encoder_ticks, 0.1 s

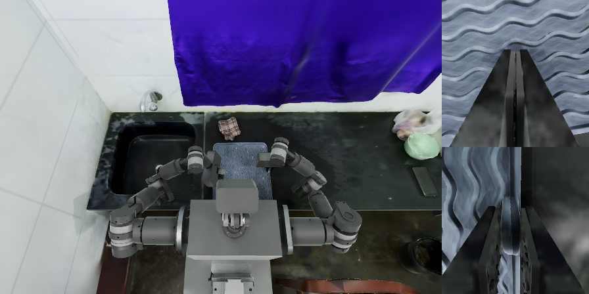R joints 151 -92 38 92 55 -124 -109, 356 -210 21, 1 0 -100, 1 -100 0, 9. L joints -125 -99 153 -106 -41 106 15, 306 46 19, -6 -35 -94, -99 16 0, 0. Camera -122 36 1208, 46 1 -89, 0 -100 -1
3769,1006,2484,3090,2675,635,810,9,622,918,3789,836,1585,3258,2215,0

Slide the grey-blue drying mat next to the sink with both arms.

3773,987,2476,3074,2670,642,820,0,616,925,3787,832,1575,3275,2218,0
